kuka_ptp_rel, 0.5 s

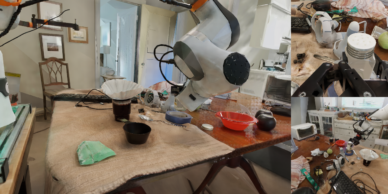R joints -34 46 2 -92 66 100 39, 644 -122 115, 31 89 -34, 94 -33 2, 43. Camera 199 -655 243, 46 86 -22, 89 -45 6

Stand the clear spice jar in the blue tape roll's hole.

PTP_REL {A1 -0.37, A2 0.12, A3 0.44, A4 0.01, A5 -0.17, A6 0.05, A7 0.35}
GRIP(4.0)
